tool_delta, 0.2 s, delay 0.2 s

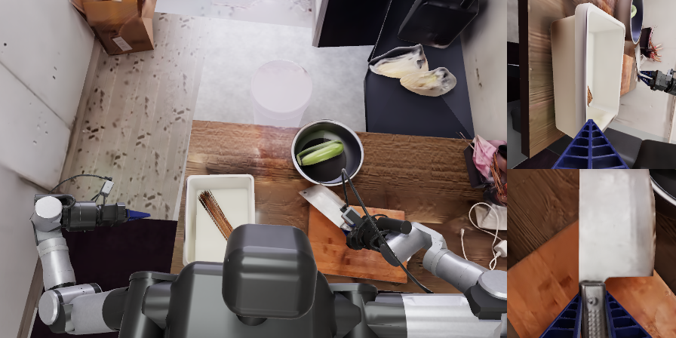R 316 1217 222, -36 87 34, 67 -1 75, 25. L -334 1150 251, 85 50 18, 50 -86 6, 0. Camera 1335, 0 94 33, 100 0 0

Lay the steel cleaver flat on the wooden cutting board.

R442486492498498507475 L500500500
